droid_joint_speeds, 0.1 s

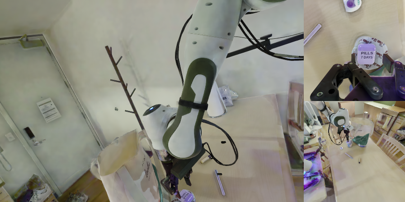R joints 17 23 -3 -125 1 149 35, 551 131 137, 2 0 -100, 37 93 1, 60. Camera 258 520 623, 56 -80 -24, -81 -46 -37

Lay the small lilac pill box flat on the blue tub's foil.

[0.00, -0.16, -0.02, -0.08, -0.01, -0.08, -0.01, 0.32]
